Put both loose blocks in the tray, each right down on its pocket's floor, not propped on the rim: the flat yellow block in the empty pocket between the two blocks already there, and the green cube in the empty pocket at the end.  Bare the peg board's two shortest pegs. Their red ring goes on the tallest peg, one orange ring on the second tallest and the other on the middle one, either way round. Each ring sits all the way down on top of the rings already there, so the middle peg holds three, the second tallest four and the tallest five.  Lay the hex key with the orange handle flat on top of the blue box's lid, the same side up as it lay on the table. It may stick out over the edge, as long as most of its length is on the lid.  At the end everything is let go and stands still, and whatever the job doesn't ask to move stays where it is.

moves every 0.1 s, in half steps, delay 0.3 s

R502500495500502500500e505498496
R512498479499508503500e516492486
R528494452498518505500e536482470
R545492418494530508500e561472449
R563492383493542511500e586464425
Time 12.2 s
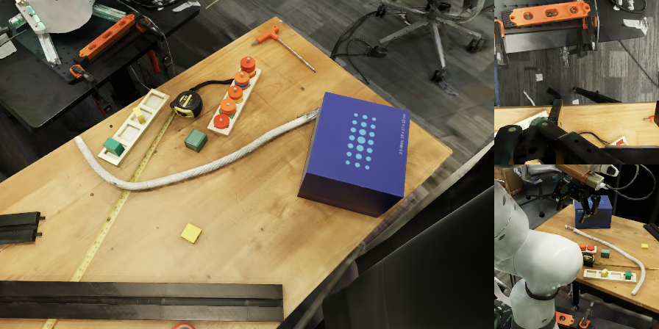C563 R430588406501594535572475565079e348497465

R577500350492550513500e612462403
R586512321491558518500e634466381
R592528298490564520500e653476363
R594546280491570522500e665492349
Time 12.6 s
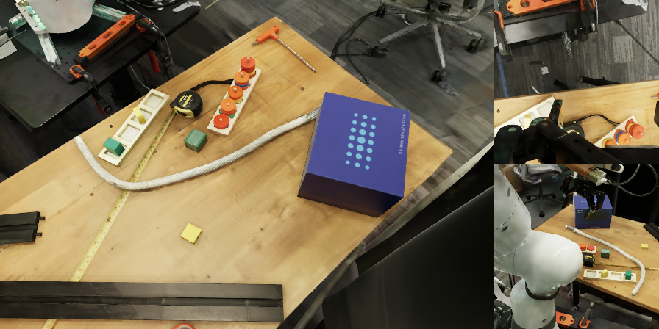C563 R437586394505595531583479552079e355494459

R594566268489572523500e672512338
R591586260487574524500e671536330
R590604261487572524500e669560328
R567580328491550518500e622552372
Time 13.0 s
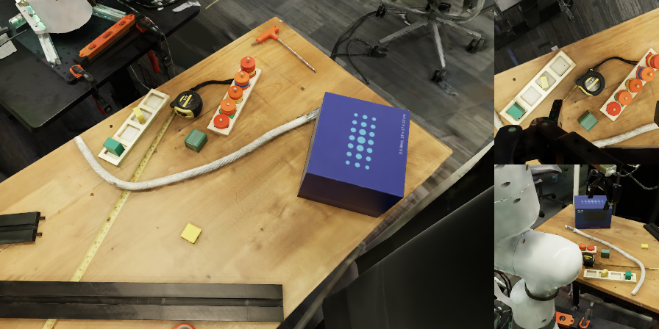C563 R450590366507597523597487522079e373492442

R560590333489550517500e616568379
R557600330486554515500e607582384
R555614319482558515500e606600380
R550630321482556515500e604614381
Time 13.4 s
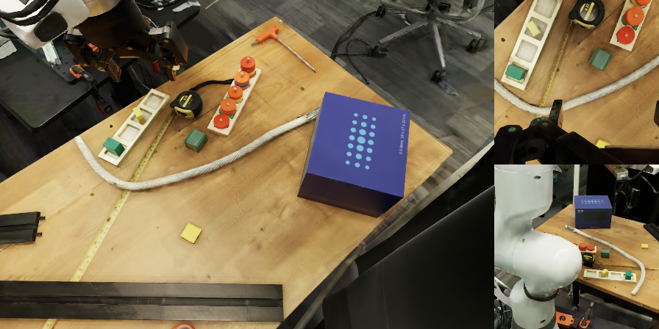C563 R460605338505598517600496492079e393499422

R542636335484552514500e594622386
R534630355485546512500e579622400
R527612378486538509500e563610419
R523586403487530507500e546592437
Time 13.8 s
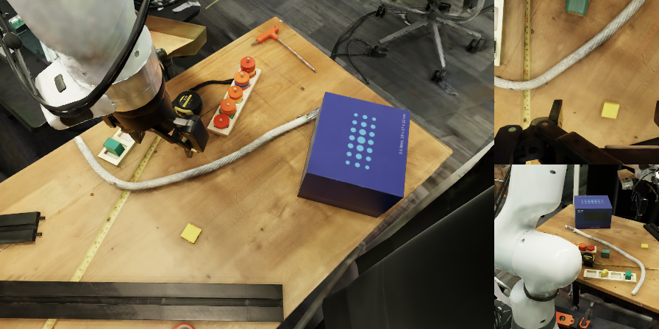C563 R466622316503600507593500464079e406511407

R518554430491522503500e530566458
R513526453494514502500e516540473
R508506469496508501500
R505496479
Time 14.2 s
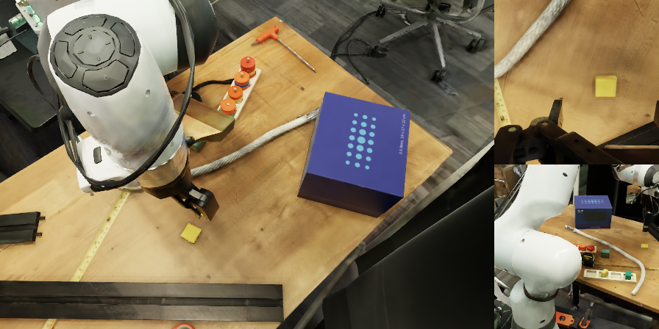C563 R469638302500600502586501449079e414523398

R501494485
R500496489
R499500490
R497500492
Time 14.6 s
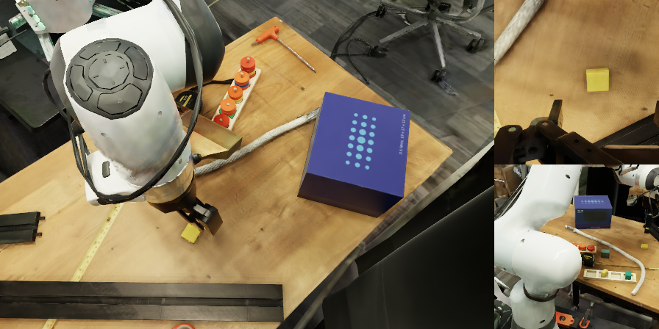C563 R470639300500600501585500447079e415526396

R499502496
hold
hold
R501500504
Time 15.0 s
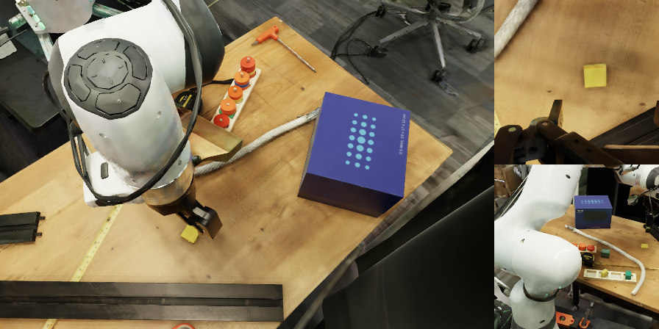C563 R470639298500600500584500446079e415527395

R501498504
hold
hold
hold
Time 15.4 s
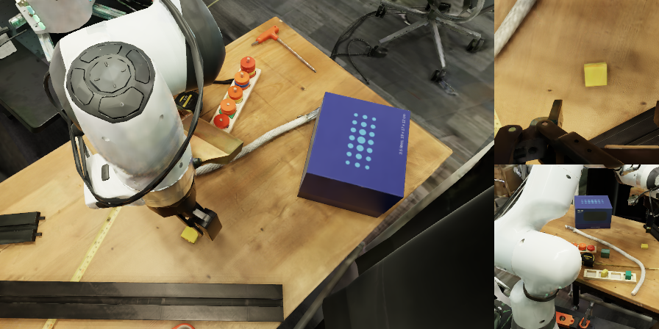C563 R470639298499600500584501446079e415527395

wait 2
R498508501500498500473
R498516501500496500474
R497542499500492500476
R498566494500490500484
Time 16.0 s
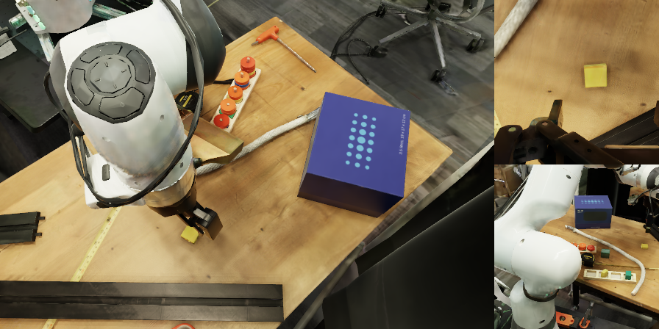C563 R470639298499600501584501446077e415528395

R499580492497486499493
R501586485495484498500
R503578484495486498500
R503568484495488498500
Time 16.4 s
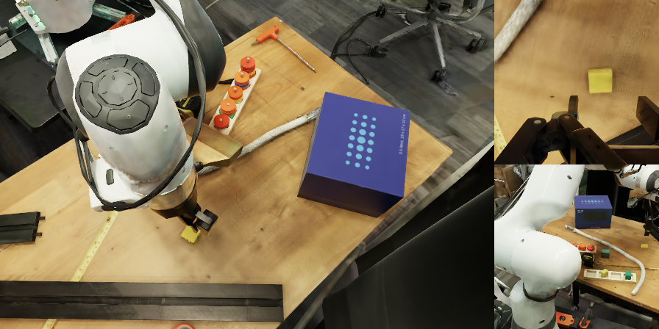C563 R469645300498600503585503447053e416530393

R505552485495490498500
R507542485494490496500
R507530485496492495500
R505524485496492495500
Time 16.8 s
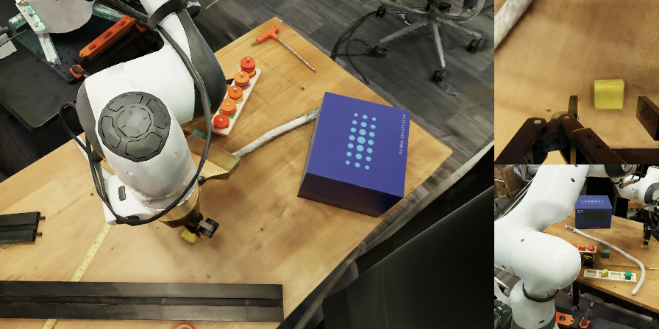C563 R469656299498600502587503450053e417535391

R505518485496494495500
R506514487494494496500
R507510489495494498500
R507508489497494497500
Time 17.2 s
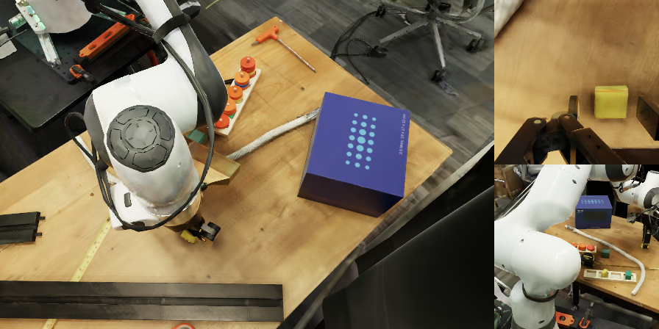C563 R469660299498600502587503451053e418537390

R507506489497494497500
R505506490497494497500
R504506492497494497500
R504506492497494497500
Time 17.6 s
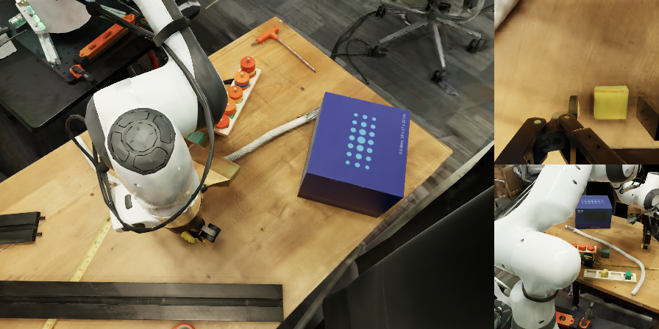C563 R469660299498600502587503451053e418538389

R502506495
R501504497
hold
hold
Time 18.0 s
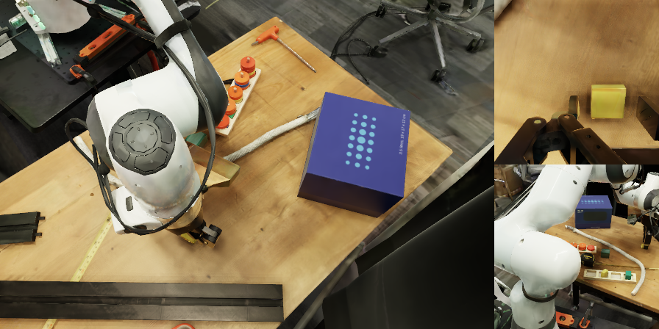C563 R470661298499600501588502453053e418539389

hold
hold
hold
R498498501500502500460
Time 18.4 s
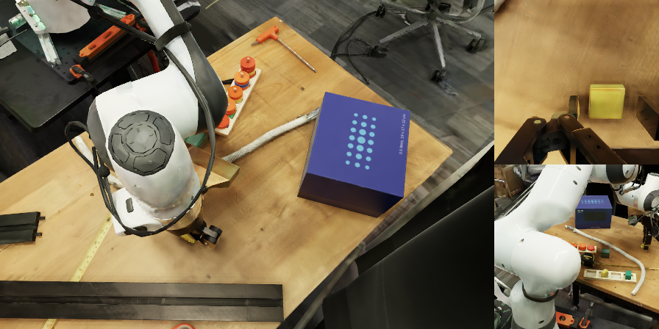C563 R470661297499600500589501454053e418539389

R498498501500502500460
R498498501500500500460
R499498503500500500460
R499498503500500500466
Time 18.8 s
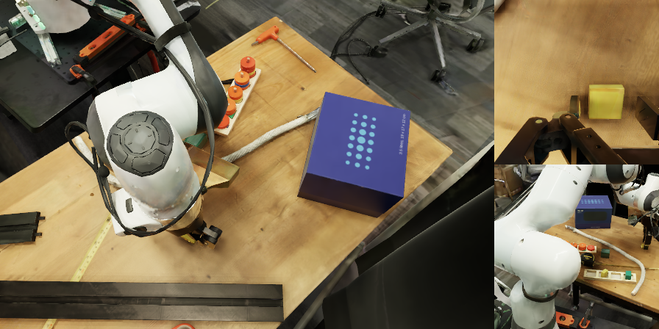C563 R470661297500600501588500453042e418539389

R499498503500500500471
R499498503500500500471
R499498503500500500471
hold
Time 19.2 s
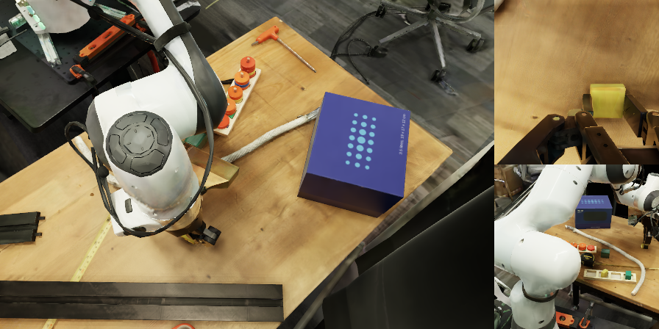C563 R470661297500600501588500453030e418539389

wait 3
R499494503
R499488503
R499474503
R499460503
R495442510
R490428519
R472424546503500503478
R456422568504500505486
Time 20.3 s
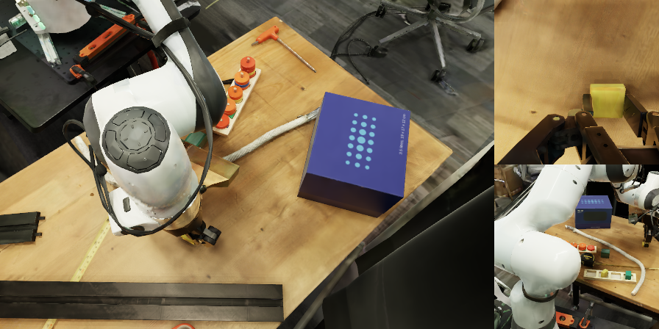C563 R470658296501600499588499453022e417536390

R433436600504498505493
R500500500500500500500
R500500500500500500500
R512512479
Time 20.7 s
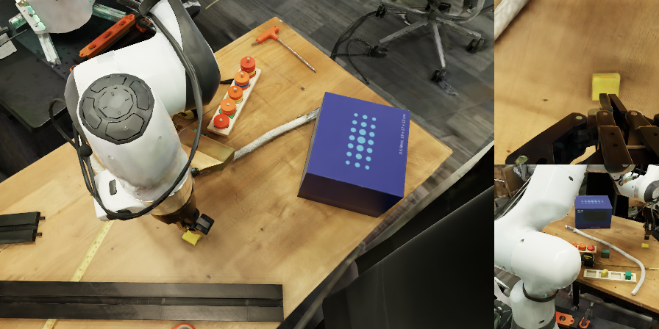C563 R467648301501600499588499453000e415529394

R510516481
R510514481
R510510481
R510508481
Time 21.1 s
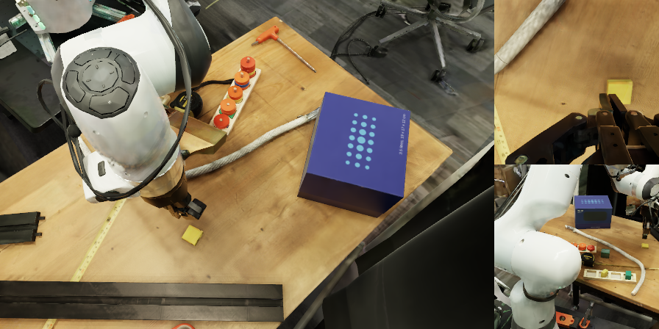C563 R466646304501600500588499453000e414524396

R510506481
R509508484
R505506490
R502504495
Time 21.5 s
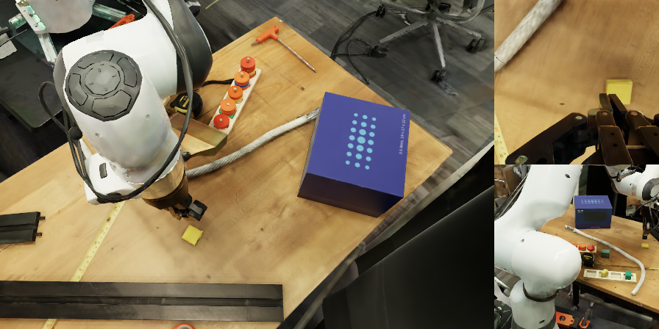C563 R467647303501600499588499453000e414525396

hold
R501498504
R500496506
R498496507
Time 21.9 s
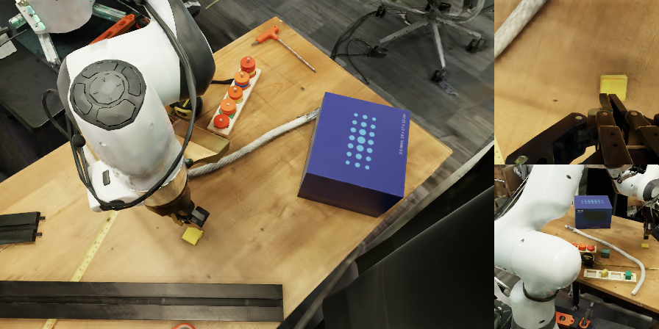C563 R467648300501600499588498453000e415527395

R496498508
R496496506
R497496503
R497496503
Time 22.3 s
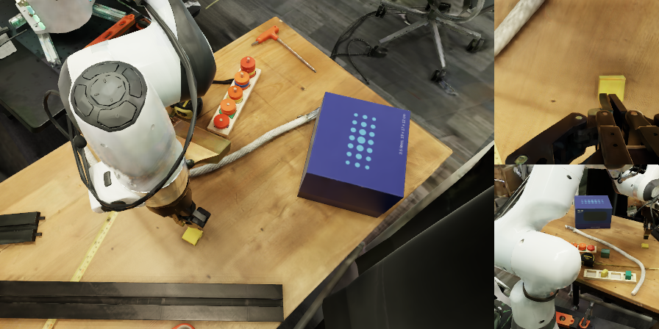C563 R468648301502600499588498453000e415527394

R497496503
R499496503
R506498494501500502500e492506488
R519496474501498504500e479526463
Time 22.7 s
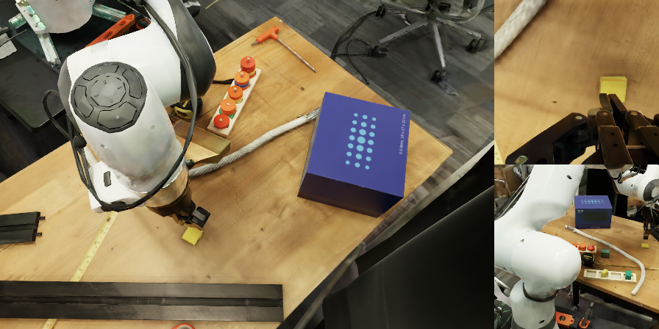C563 R467648301501600499588499453000e414528394

R520492459e473536452
R513498459e479534459
R507508466
R505518479
R507520491
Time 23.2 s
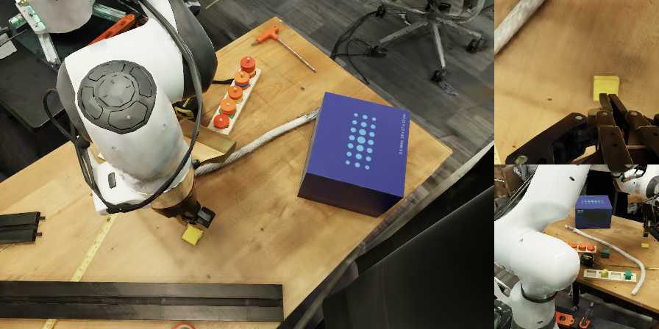C563 R470645299500600500589500454000e412528391

R509520495
R507518495
R504514494
R502510495
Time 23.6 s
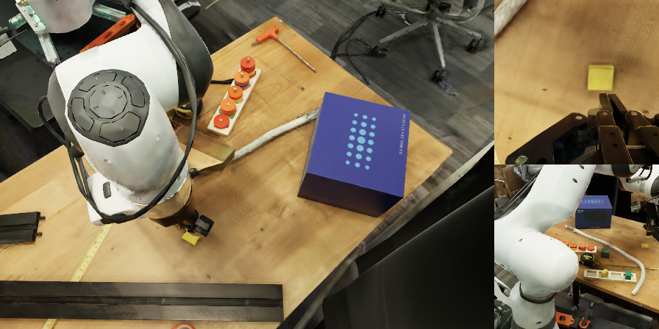C563 R470645297501600501589500454000e410530389

R501504497
hold
hold
hold
